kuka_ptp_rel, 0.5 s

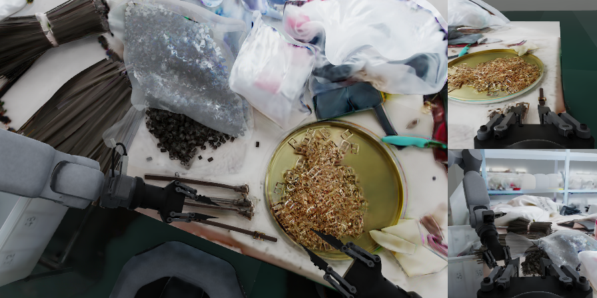R joints 0 -9 -62 111 73 25 -58, 329 -206 230, 29 94 -17, 96 -29 0, 32. L joints 142 41 -59 -119 -62 -24 -3, 321 -22 81, 17 -89 -42, -98 -19 0, 26. Camera 274 -62 876, 23 9 -97, 37 -93 0

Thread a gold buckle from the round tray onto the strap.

R: GRIP(33.0)
L: PTP_REL {A1 -8.32, A2 -13.68, A3 3.97, A4 -1.93, A5 0.51, A6 0.99, A7 8.13}
L: GRIP(25.9)
